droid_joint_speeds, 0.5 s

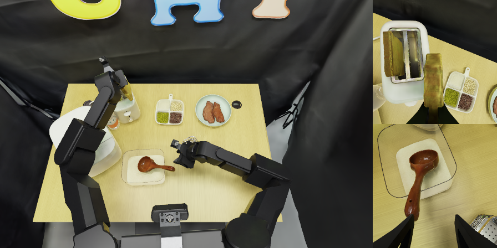R joints -46 35 61 -116 -65 1 65, 349 -15 190, 13 64 -76, 94 -32 -12, 47. L joints 75 -24 -54 66 61 49 -74, 672 225 325, 56 -5 -83, 25 -94 23, 6. Camera 63 -35 1149, 42 -3 -91, -6 -100 0

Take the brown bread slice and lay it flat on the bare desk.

[0.23, -0.13, 0.09, -0.41, 1.62, -0.58, 0.11, 0.52, -0.03, 0.03, 0.08, 0.43, 0.60, 0.20, -0.15, 0.95]
